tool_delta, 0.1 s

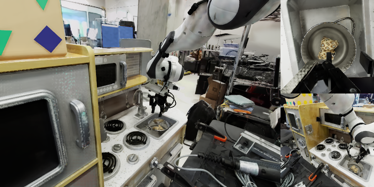R 117 421 759, -17 98 -10, -70 -5 72, 55. Camera 543, 2 36 93, 100 -5 0

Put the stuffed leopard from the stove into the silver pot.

R520464435505501499534
